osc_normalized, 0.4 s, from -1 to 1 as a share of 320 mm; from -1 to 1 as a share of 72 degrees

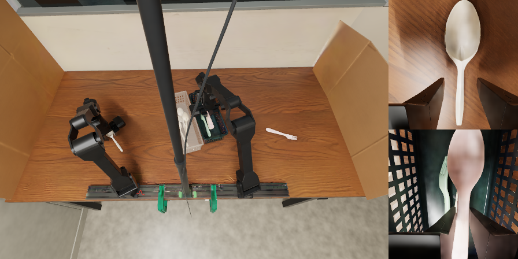R 378 -98 63, 0 -1 -100, 26 -96 1, 12. L 264 397 33, 2 1 -100, 65 -76 0, 36. Camera -171 -39 915, 48 1 -88, 1 -100 -1

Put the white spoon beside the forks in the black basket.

[0.001, -0.001, -0.026, 0.000, 0.000, 0.000, 1.00, -0.004, -0.005, -0.019, 0.000, 0.000, 0.000, 0.17]
